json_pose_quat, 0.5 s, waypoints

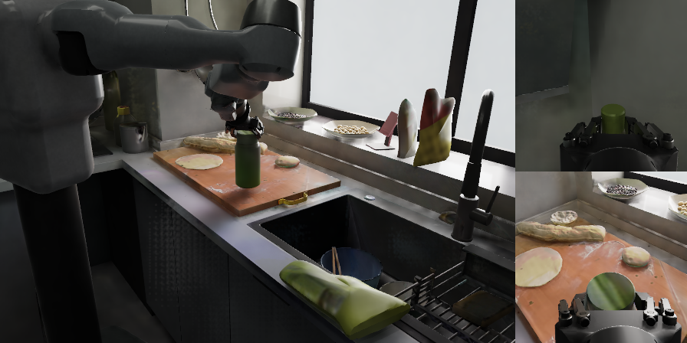R 521 -195 193, 71 33 -63, 42 -91 0, 65. L 766 757 335, 78 58 -25, 60 -80 -1, 33. Camera -490 -921 553, 77 53 -35, 56 -83 0
{"right": {"position": [0.521, -0.195, 0.193], "rotation": [0.093, -0.881, -0.194, -0.422], "gripper": 0.065}, "left": {"position": [0.766, 0.757, 0.335], "rotation": [0.197, -0.750, -0.245, -0.582], "gripper": 0.033}}

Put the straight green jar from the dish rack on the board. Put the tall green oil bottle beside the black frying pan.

{"right": {"position": [0.523, -0.195, 0.191], "rotation": [0.092, -0.879, -0.194, -0.426], "gripper": 0.024}, "left": {"position": [0.766, 0.761, 0.336], "rotation": [0.197, -0.743, -0.247, -0.590], "gripper": 0.000}}
